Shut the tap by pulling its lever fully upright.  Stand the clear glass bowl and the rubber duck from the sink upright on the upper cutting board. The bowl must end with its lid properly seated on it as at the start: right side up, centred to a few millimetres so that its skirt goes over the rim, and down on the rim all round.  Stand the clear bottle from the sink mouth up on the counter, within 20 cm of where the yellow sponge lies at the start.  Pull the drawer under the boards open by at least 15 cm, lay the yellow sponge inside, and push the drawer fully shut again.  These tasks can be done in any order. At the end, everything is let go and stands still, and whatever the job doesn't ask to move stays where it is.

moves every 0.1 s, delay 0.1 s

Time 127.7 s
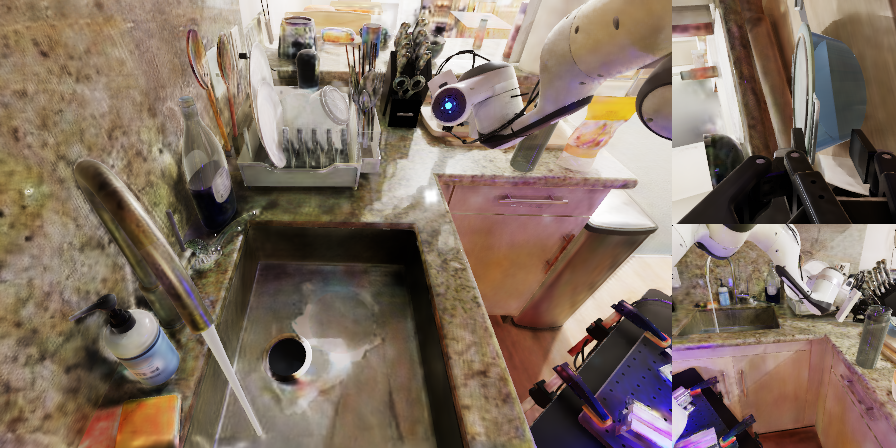C543 R592598489539537584476592470040e609520341

R496460464500502501540
R504476476499502500540
R508489486499501499532
R508495492500501499523
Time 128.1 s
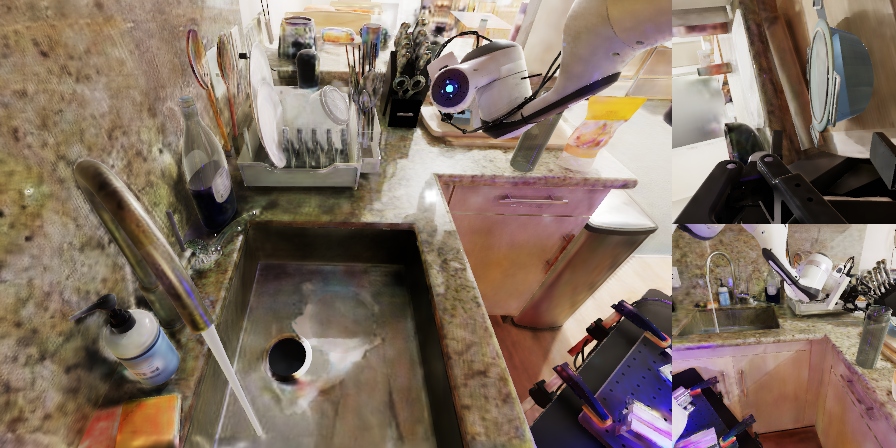C543 R589589481539538584474592470074e609511334

R505495495500501499514
R502493496501501499506
R501492497
R500493497
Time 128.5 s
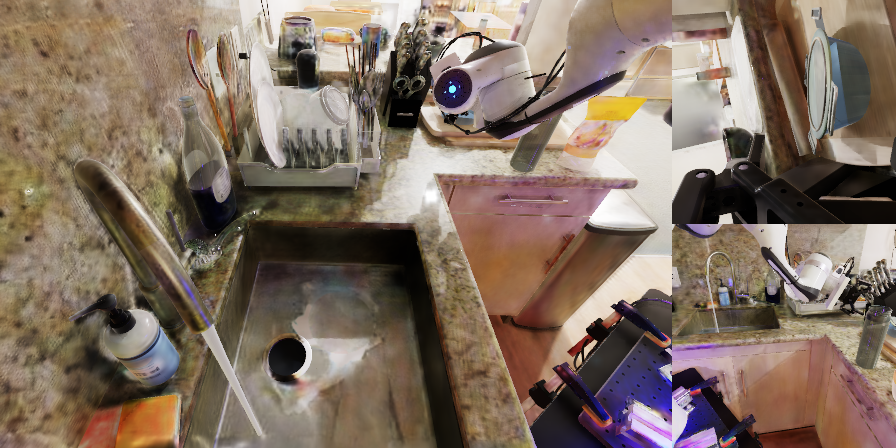C543 R591589480540538584475592470089e610510334

R500496498
hold
hold
hold
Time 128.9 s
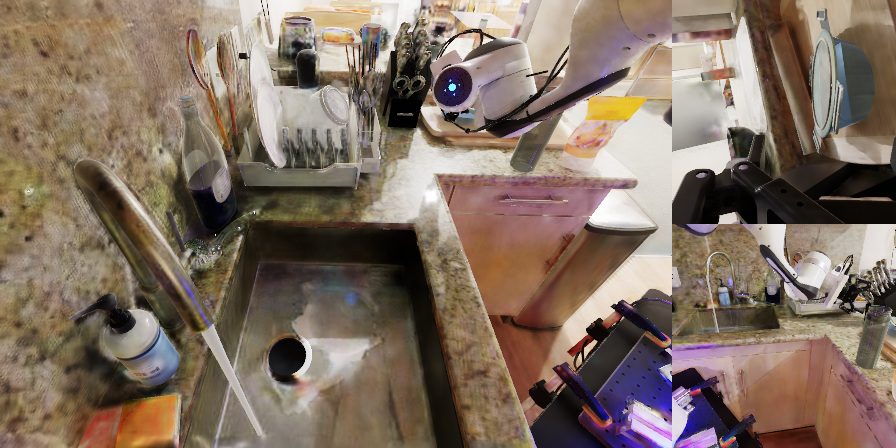C543 R590588479540537584475592470089e610509333

hold
hold
hold
hold
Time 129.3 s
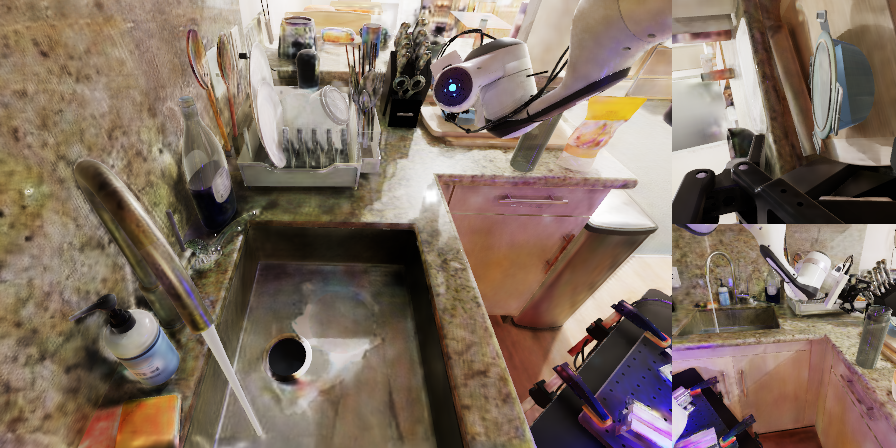C543 R591588479540537584476592470089e610508333

hold
hold
hold
hold
